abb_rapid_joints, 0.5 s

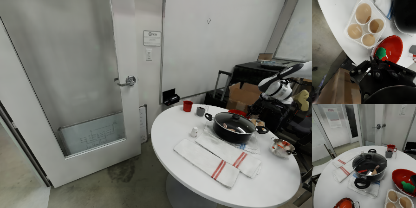R joints -43 75 5 -68 28 142 -18, 593 -408 51, 27 26 -93, 66 65 37, 4. Camera 344 731 605, 71 -53 -47, -59 -81 3
MoveAbsJ [-42.7,75.2,4.9,-68.2,28.0,142.0,-18.4], vmax, fine, tool0;
g_MoveTo 3.9;

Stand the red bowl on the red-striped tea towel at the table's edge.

MoveAbsJ [-39.5,61.2,4.5,-79.3,27.8,140.1,-13.8], vmax, fine, tool0;
g_MoveTo 0.0;
